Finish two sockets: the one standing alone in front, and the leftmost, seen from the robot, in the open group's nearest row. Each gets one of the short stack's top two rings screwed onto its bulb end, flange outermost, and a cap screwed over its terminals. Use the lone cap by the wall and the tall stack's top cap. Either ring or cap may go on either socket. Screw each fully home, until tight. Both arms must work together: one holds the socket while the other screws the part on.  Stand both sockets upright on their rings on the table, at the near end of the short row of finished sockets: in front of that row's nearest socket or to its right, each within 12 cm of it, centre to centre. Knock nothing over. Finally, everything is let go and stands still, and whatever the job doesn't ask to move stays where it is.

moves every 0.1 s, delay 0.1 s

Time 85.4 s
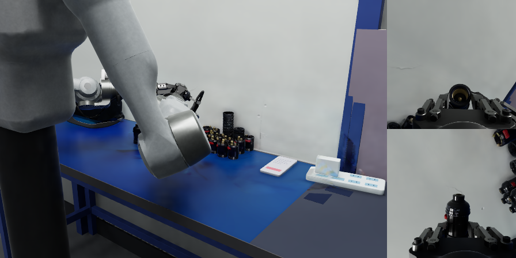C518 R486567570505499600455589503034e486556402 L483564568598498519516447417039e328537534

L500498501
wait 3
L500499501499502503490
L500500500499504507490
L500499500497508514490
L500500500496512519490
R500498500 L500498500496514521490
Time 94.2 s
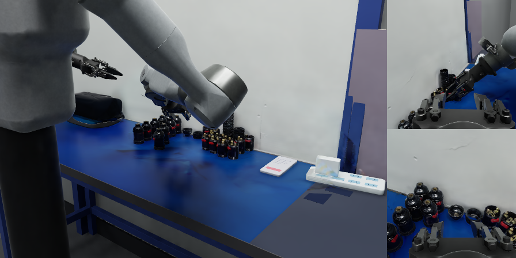C518 R489596579518562577597501476048e507543435 L436555573593532481477509403051e301496539

R507523529
R504517520
R502507511
R501502504
hold
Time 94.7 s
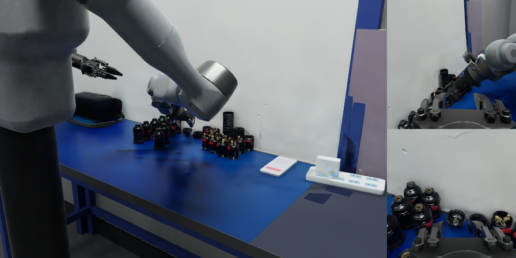C518 R492605589519562576597500476048e503542445 L436555573593532481477509403051e301496539

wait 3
R501502504
R501505508
R502509512
R502512515
R502511514
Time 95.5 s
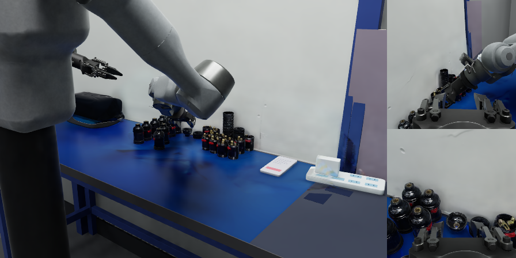C518 R493608593519562576597500476048e502542448 L436555573593532481477509403051e301496539

R502509512
R501506508
R501504505
R500502502500500499480e502496505
R500500501500500499480e503496504
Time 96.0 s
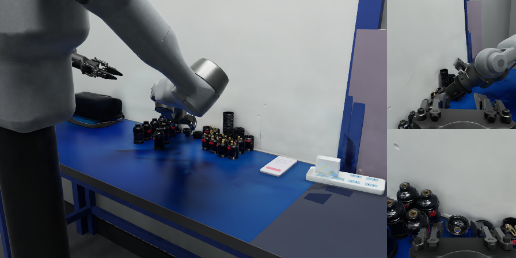C518 R493611597519562576597500476045e500542453 L436555573593532481477509403051e301496539

R501500500499500500486
R503500499500500500488
R502500499500500500488
R502501499500500500488
hold
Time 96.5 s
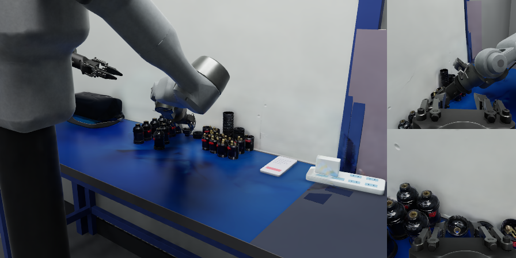C518 R493611597519562576597499476041e501541453 L436555573593532481477509403051e301496539

hold
R500495499
R499491498
R498475492
R497462486
R495453479503500506490
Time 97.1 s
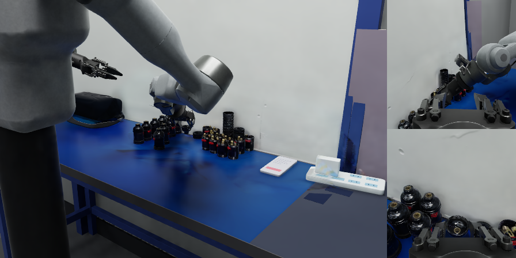C518 R492605595519562576597499477041e503540450 L436555573593532481477509403051e301496539

R494453474504500512490
R497461473508501525490e526492454
R497468475511501536490e522494447
R504478473511501538490
R505480475511501538490
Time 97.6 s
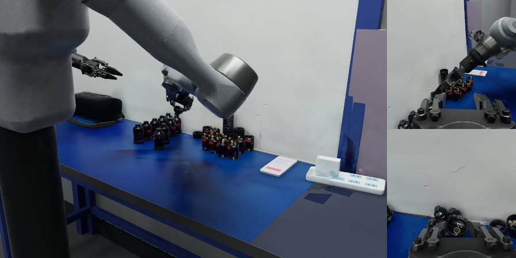C518 R486585584493553584588543481041e512538432 L436555573593532481477509403051e301496539

R502482475511501540490 L509501499
R502482475512501541490 L518503498499501499500
R503485474511501541490 L538506494499504496500
R501485475511501541490 L551510494499504495500
R500484476511501541490 L558510493498504494500
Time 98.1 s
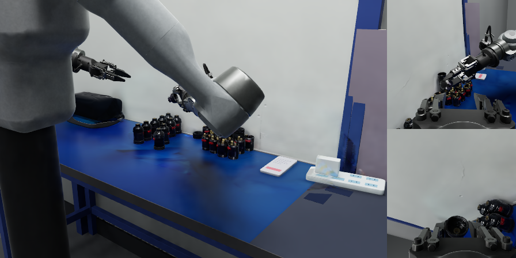C518 R483572573464514592535594499041e510541413 L446557571593529477474509404051e307502543

R497486477510500541490 L557510494498504495500
R497491484507500530490 L551510495499503497500e540535509
R498495490505501520490 L546510493e535531504
R499496496503501510490 L531507496
R500500499501500503490e505497502 L520504497
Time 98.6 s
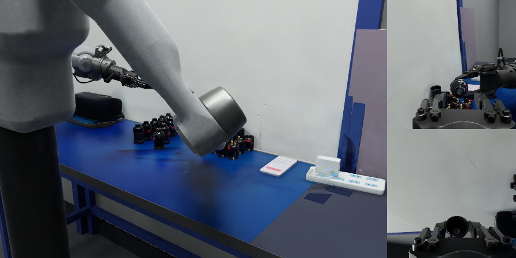C518 R481565564465481592483598514041e502548408 L472562566593523471469509405051e326518548

Re508494503 L509502501
L504500501
L501500502
hold
hold
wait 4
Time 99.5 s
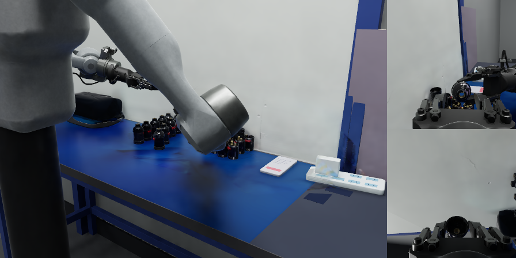C518 R481565564466480592482597515040e503547409 L475562566593523472469509405051e330520549

L505502498
L510504496500501500500
L516505493
L519506494500502500500
L514504495
L507502499
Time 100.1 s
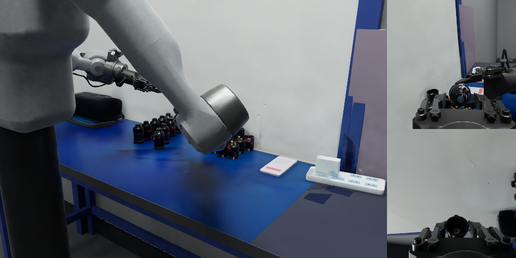C518 R481565564466480592482597515040e503547409 L482564563593523470467509406051e334522550

L502501501500500501476
L501501500500500500476
L501500500500500500483
L500500500500500500490
L500500500500500500490
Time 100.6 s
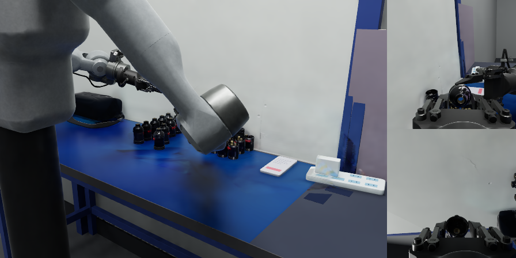C518 R482565564466480592482597515040e503547409 L483565563592523469467508406038e336523550

L500500500500500500490
R500501500500500500514
R500501500500500500512
R500501500500500500509 L495499502
L490498503
R502502493499501499500e509492495 L481493506496496502490
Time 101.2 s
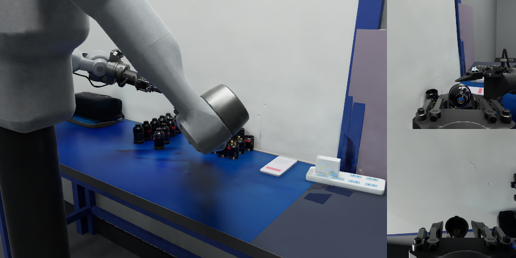C518 R482565564466480592482597515051e504546408 L482565563592523470467508406038e335522550

R505504487499501498500e512489489 L476488506492493504490
R509511484494505488489 L475482505482485509490
R514517485489510478489 L478477502472479514490
R512519487485514470492 L480474496470478515490
R514520491482517464500 L481472496470477515490e475492488
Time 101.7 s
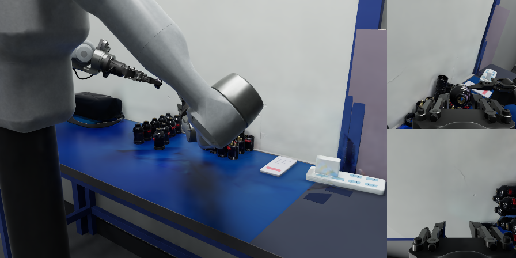C518 R487573559475498597505600503042e508541401 L470559568593533486495473404038e321516547

R509517493482516463500 L481473496469476515490e481493490
R507517494482516464500 L481472497470476515490
R507517497482516465500 L485477497478483511490
R504515499483515466500 L491482498485489507490
R503515501483516465500 L495491500493495504490e498484506
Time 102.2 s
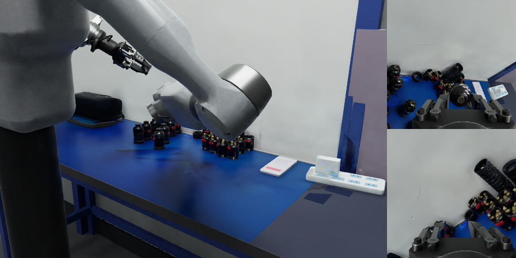C518 R497586555521537590560568458041e510538403 L461549569584554500541436435038e314512544

R502517502483516464500 L499495500e497483506
R501521504483515466500
R502524504484515467500
R501531505489511477500e454527539
R497538507493506487500e458521522 Le497488503
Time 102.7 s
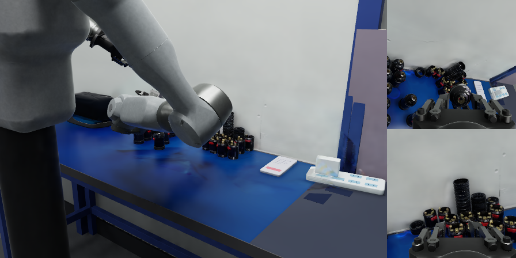C518 R503596554568533566567508426041e498551428 L461547569583556500544435438038e314507546

R500536501496504495500 Le497486504
R500528501
R500513501
R500504500
hold
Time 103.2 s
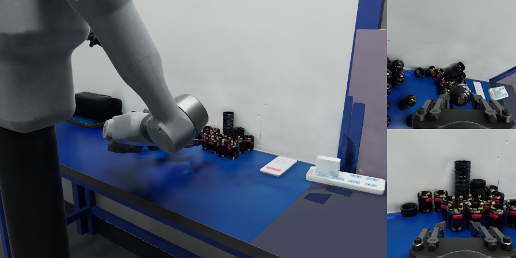C518 R504608555573531561564499423041e487556433 L461547569583556501544435438038e313505547

hold
hold
hold
hold
hold
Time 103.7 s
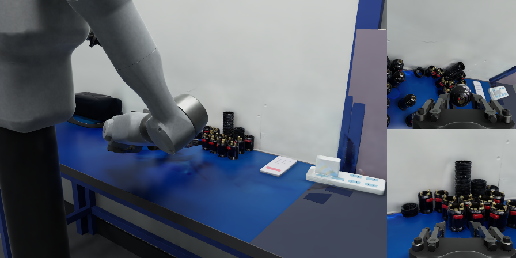C518 R503608555573531561564499423041e487556434 L461547569583556500544435438038e313504547

R504502503
R508504507
R513506510
R515506513
R514505512
R512504510e497500504
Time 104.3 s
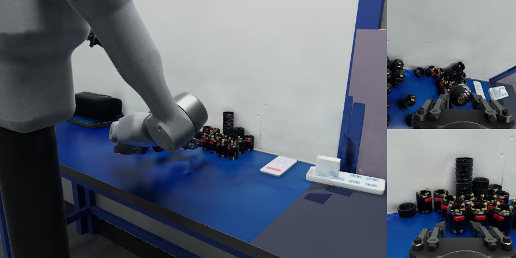C518 R508611559573531561564499423041e487556436 L461547569583556500544435438038e313504547

R511503509e498500503
R511504508
R508503506
R506501505
R503501503500500501479
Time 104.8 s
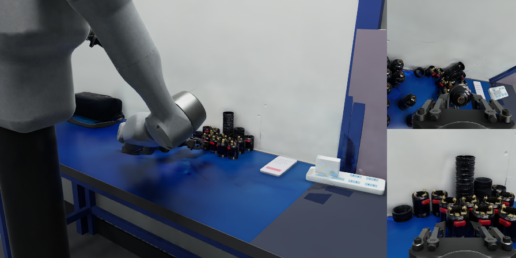C518 R512613562573531561564499423041e486556438 L461547569583556500544435438038e313504547

R502500501500500501479
R501499501500500500485
R501499501500500500486
R501499500500500500486
R501499500500500500486
R498497499
R496494497
R490485491
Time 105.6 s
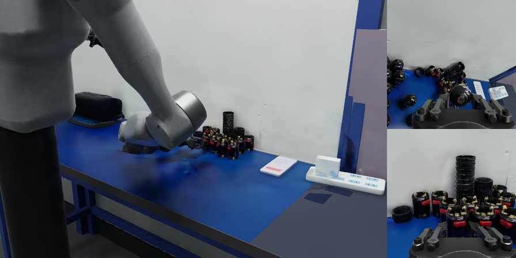C518 R512612563573532561564500423034e487555438 L461547569583556500544435438038e313504547

R486478486
R479467484498495495490 Le499490503
R476459483496491489490 Le499488503
R478459487493483479490
R481463491489477472490e531485472
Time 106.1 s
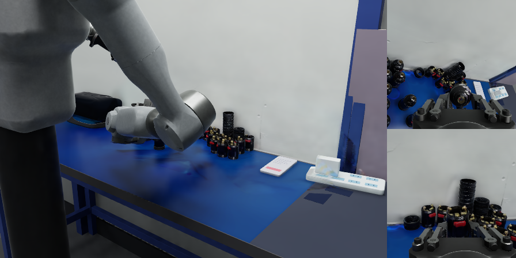C518 R504597557571526566570488430034e493553431 L461547569583556501544435438038e313502548

R486466491487474467490e538477470 L506505491
R487466491487473466490 L511511483
R487467491486473465490 L522522464
R490463492487474465490 L530531452e522518507
R493471493491480474490 L536533455
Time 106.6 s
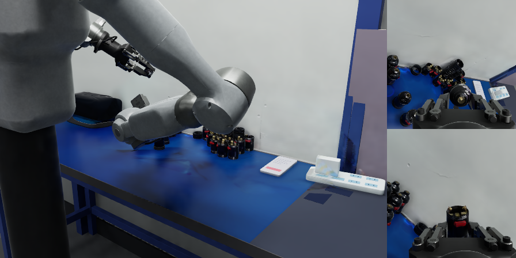C518 R493579555543511590569432475034e512540420 L467553561583555502545435438038e317506549

R499479494494487482490 L537531470
R499490497497494491490 L528524489
R501495499499498497490 L519518498
L509509504
L503504502e503504499
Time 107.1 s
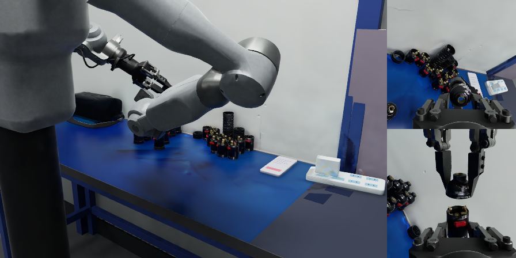C518 R492572553530511595556417492034e522528417 L481564550583555500544434438038e330515552

L500502501e500502499
hold
hold
hold
hold
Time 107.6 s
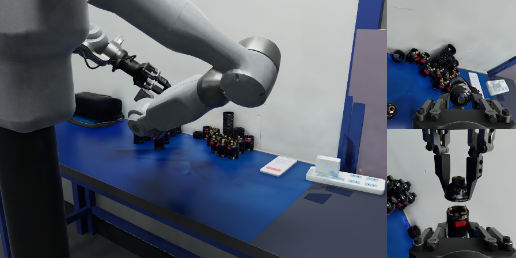C518 R492572553530511595556417492034e522527417 L481564550583556500544435438038e331517551

hold
hold
hold
L503502501500499498490
L505504501500500497490
L508508499
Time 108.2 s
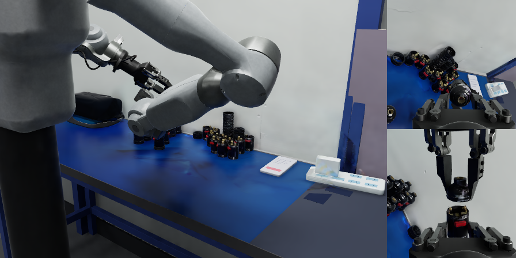C518 R492572553530511595556417492034e522527417 L482564551584554501543434438038e331517551

L510509500499501498490
L510508500
L507510501
L506506500
L505503500
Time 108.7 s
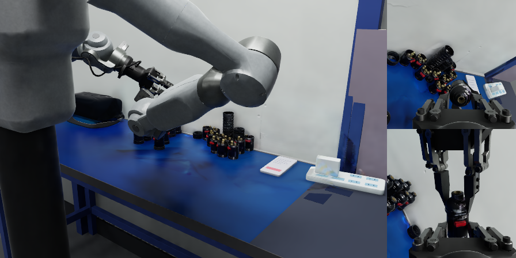C518 R492572553530511595555417492034e522527417 L486568551585552499541432439038e335519552

L503502500520512500490
L501501500539525501490
L500500500544530502490
L500500501544530502490
L500500501544530502490
